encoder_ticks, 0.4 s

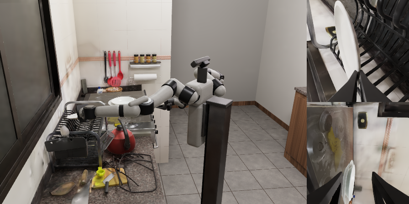R joints -27 77 -74 -147 -54 27 12, 403 -32 170, 76 63 -14, 10 11 99, 40. L joints -24 77 -3 -60 -16 -65 -29, 528 528 230, 74 -37 -56, -50 25 -83, 4. Torso joints 693. Base. Camera -714 1470 870, 57 -75 -34, -80 -60 0
1736,2922,1201,376,1433,2353,2188,40,1774,2920,2015,1370,1861,1307,1715,4,693,0,0,2048

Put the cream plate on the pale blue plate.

1736,2922,1201,376,1433,2353,2188,40,1740,2963,1982,1351,1940,1305,1660,0,693,0,0,2048
